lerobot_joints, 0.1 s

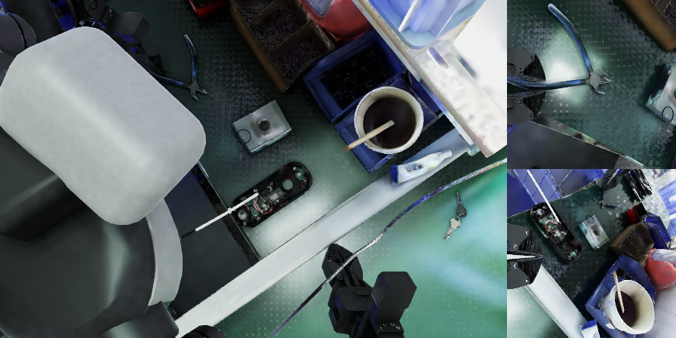R joints 24 -22 -17 -139 11 53 82, 295 -206 163, 28 70 -66, 81 -54 -24, 0. L joints 44 27 20 -122 -18 21 -62, 217 322 12, 27 -43 -86, -85 -53 0, 11. Camera 132 -191 1111, 13 19 -97, 83 -56 0
{"right_j1.pos": 23.8, "right_j2.pos": -22.2, "right_j3.pos": -17.4, "right_j4.pos": -139.1, "right_j5.pos": 10.6, "right_j6.pos": 52.8, "right_j7.pos": 82.0, "right_grip.pos": 0, "left_j1.pos": 44.3, "left_j2.pos": 27.4, "left_j3.pos": 20.3, "left_j4.pos": -122.0, "left_j5.pos": -17.9, "left_j6.pos": 20.9, "left_j7.pos": -62.3, "left_grip.pos": 12}

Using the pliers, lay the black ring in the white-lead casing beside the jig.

{"right_j1.pos": 23.8, "right_j2.pos": -22.2, "right_j3.pos": -17.4, "right_j4.pos": -139.1, "right_j5.pos": 10.6, "right_j6.pos": 52.8, "right_j7.pos": 82.0, "right_grip.pos": 0, "left_j1.pos": 44.5, "left_j2.pos": 27.2, "left_j3.pos": 20.2, "left_j4.pos": -122.3, "left_j5.pos": -18.4, "left_j6.pos": 21.5, "left_j7.pos": -62.0, "left_grip.pos": 0}
